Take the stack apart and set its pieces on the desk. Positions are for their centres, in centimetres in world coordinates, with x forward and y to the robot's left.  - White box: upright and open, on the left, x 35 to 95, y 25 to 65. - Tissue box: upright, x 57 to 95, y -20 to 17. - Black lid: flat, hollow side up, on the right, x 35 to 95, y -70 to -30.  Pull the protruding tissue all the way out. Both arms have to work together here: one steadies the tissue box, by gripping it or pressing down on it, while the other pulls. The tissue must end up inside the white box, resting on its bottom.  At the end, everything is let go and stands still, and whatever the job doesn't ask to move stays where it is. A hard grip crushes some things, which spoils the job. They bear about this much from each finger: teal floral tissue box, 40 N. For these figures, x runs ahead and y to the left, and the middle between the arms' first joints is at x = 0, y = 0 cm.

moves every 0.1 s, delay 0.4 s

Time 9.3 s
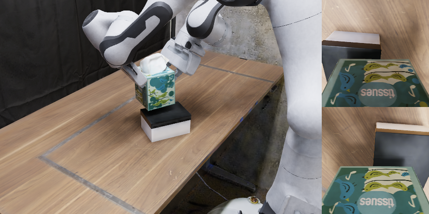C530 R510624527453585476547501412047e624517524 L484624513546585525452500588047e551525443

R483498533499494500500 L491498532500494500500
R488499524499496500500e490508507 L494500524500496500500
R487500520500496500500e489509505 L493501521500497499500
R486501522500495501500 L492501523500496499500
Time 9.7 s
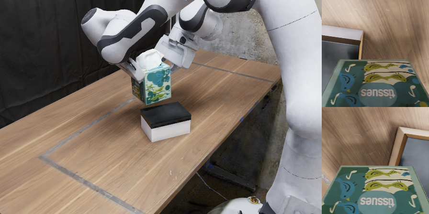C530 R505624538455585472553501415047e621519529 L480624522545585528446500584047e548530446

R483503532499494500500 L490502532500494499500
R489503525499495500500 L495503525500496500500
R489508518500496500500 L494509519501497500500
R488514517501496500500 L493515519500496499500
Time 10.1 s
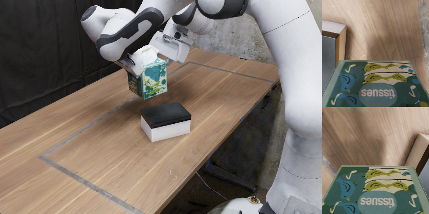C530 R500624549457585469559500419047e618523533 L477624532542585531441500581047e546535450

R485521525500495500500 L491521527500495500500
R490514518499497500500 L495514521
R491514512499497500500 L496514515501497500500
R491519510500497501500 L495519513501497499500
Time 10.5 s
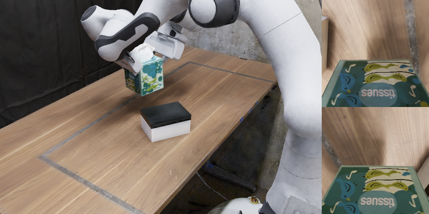C530 R496626560460585466564500424047e613528539 L474626541541585534436500577047e543541455

R489528516500497500500 L494528518501497500500
R492521513 L496521516
R493511508500498500500 L497512512500498500500
R493509504500497501500 L497509508
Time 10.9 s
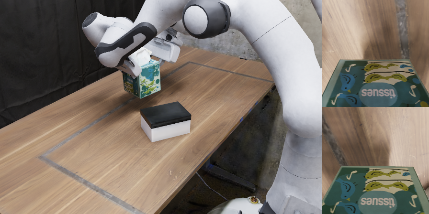C530 R493634569462585464568500427047e608536544 L472634548539585536432500573047e540549459

R494515505 L498515509500499499500
R495514506 L498513510500499500500
R495507503 L498507508
R496504501500499500500 L499504506500499500500
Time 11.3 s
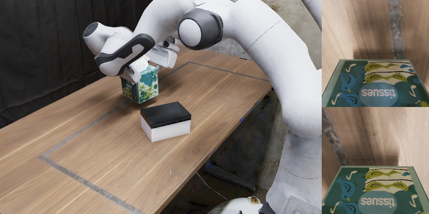C530 R490642574463585463570500429047e604544548 L470642553537585537429500571047e538557462

R497504500 L499505504
R497505499 L500506504
R498505498 L500506503
R498507497 L500507502
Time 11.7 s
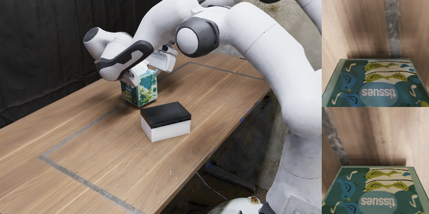C530 R489647577463585463571500430047e601548550 L469647556537585538428500570047e537562464

R498506498 L500506503
R497502498 L499502503
R498500497 L500500502
R498500497
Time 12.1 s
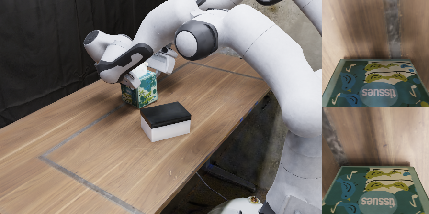C530 R489650578464585462572500430047e601550551 L469650556537585538428501569047e536564464

R498500497
R498500497
R498500497
R498500497
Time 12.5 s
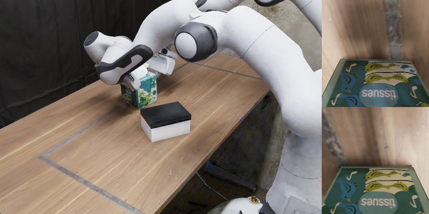C530 R488651578463585462572500430047e601550551 L468651556537585538428500569047e536564464

R499500497
R499500498
R499500498 L501500502
R499500498 L501500502
R499500498 L501500502
R499500498 L501500502
R499500497 L501500502
R503498501 L497498497
R507496505 L492496492
R511491508 L492483486
R515487509 L494471481
R512490506 L498476486
R513480499 L504471484499499500500
R515467496 L507465481499498500500
R518455492500497499500 L512451470500493497460
R518456490499495498500 L516452465500490495460
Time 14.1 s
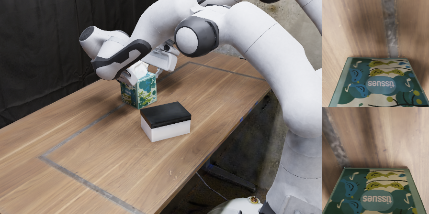C530 R492646580463585462572500430047e604545550 L467641552537584539428500570047e537557461

R515467485500492495521 L521470462501487492469
R513470481500489494521 L522476464501484492491
R509475480500488494511 L520480466501485492500
R506481484500489495500 L518482468500487493500
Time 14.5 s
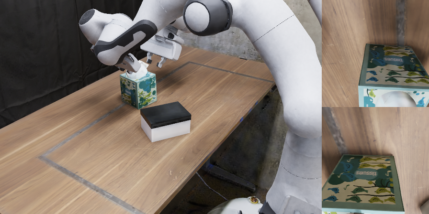C530 R496630576465585460575500433047e609536547 L472623543538583541423504564010e543541454

R505491490500492495500 L513487476500490494500
R504492488500491495500 L514491475500489494500
R504491485500489495500 L516491472501487493500
R503493489500491496500 L513494475501489495500
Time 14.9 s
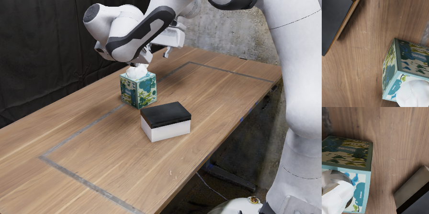C530 R499619567477586455584495447067e612531544 L481614530539577550413514547000e552526444

R503496489501491496500 L513496475501489495500
R505498487500489495500 L515500474500487493500
R503498488500492496500 L513501475500490495500
R502502490500492496500 L513504475500490496500
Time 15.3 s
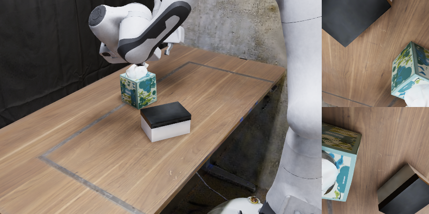C530 R499615560488587452591490459066e611531543 L488610521537573557408521533000e560518437

R505507489500490495500 L514509477501488494500
R503506488500491495500 L514513476501489494500
R502507490501492497500 L513513475501490495500
R505509491501491496500 L511516478501489495500
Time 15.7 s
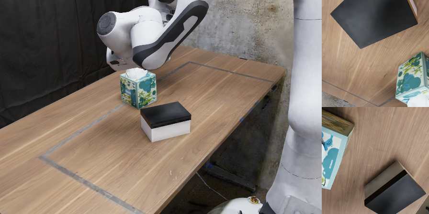C530 R500614555498587451594486470066e609533542 L493610513535570562406529520000e566514432

R504512489500491496500 L514522476501489495500
R502516488500491496500 L513524477501490495500
R503519490500491496500 L511524480500491495500
R504521490501491496500 L511528479500491495500
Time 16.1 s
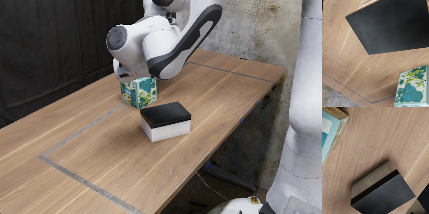C530 R501617549509587451597481483066e606536541 L499615505531567568407537506000e570511428

R502513495501495497500 L506518486500494498500
R502513494501495497500 L505517487501494498500
R503517494500493496500 L506521485501492496500
R503525490500491496500 L511530480501492495500
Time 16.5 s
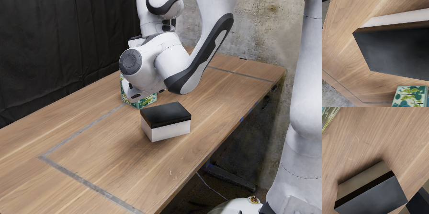C530 R502624542520586453597476496066e602540540 L505625497527564572411545493000e571511427

R501519494501494497500 L506520485500495498500
R502511498501496498500 L503512491500495499500
R504508499500496498500 L503511490500495498500
R503513497500496498500 L506515489500495498500
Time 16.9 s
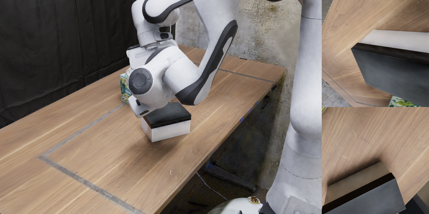C530 R502631538528585455596472506066e599545539 L509635491523562575415550485000e569511428

R502512498501497498500 L502512490501496498500
R501507500501497498500 L501508493501497499500
R503504501501498498500 L502507493
R502506501501498499500 L501506494500498499500
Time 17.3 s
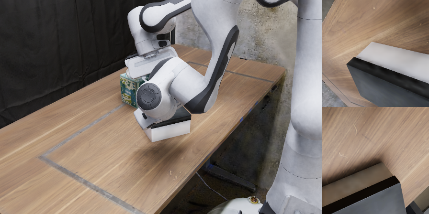C530 R502636534533584457595470513066e596550538 L512641487520561577418553480000e566513428

R502506501 L501506494
R502506501500498499500 L501506494500497499500
R503506501 L501506493
R502504502 L500504495
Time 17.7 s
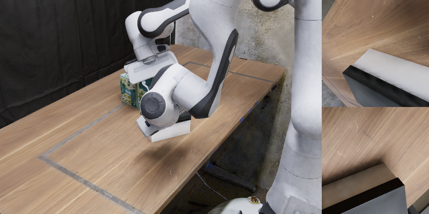C530 R502639533535584458594468516066e594552537 L513644485519560578419555477000e564514429

R502501503 L499502497
R502500504 L498501498
R502500504 L498501498
R502500504 L498501498
